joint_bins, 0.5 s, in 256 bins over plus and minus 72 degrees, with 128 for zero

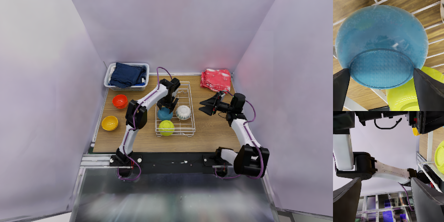R joints -9 64 39 5 -71 70, 266 -171 262, 46 88 -12, -6 -10 -99, 57. L joints -38 127 119 -76 -1 -13, 328 41 104, 8 -4 -100, -43 -90 0, 72. Camera -165 49 952, 49 -1 -87, -1 -100 1

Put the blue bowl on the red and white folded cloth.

128 128 128 128 128 128 166 128 128 147 115 128 127 91
